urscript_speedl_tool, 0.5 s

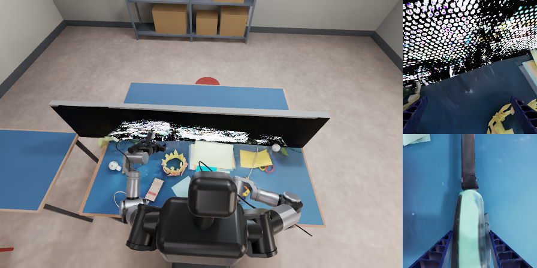R 124 1229 329, -34 93 15, 42 1 91, 46. L -285 1075 643, 24 60 76, 95 1 -31, 103. Camera 1275, 1 83 55, 100 -1 0

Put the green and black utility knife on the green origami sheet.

speedl(in_tool([0.016, 0.019, -0.027, -0.01, -0.01, 0.03]), a=5) # right
rq_move(255) # right
speedl(in_tool([0.000, 0.000, 0.000, 0.00, 0.00, 0.00]), a=5) # left
rq_move(0) # left
